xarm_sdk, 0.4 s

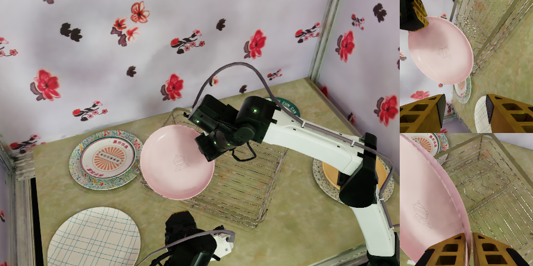R 375 27 253, 59 9 -80, 26 -96 8, 5. L 188 152 231, 83 -32 -45, -50 -7 -86, 42. Camera -196 262 964, 64 -24 -73, -35 -94 0
right.set_servo_cartesian([374.7, 26.9, 253.3, 174.2, -36.4, 18.3])
right.set_gripper_position(43)
left.set_servo_cartesian([187.6, 152.1, 231.4, -117.5, -12.9, -104.6])
left.set_gripper_position(381)

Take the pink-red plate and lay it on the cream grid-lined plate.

right.set_servo_cartesian([341.3, 55.8, 237.3, 188.3, -30.6, 11.3])
right.set_gripper_position(0)
left.set_servo_cartesian([186.2, 177.2, 199.2, -120.8, -10.7, -99.5])
left.set_gripper_position(379)
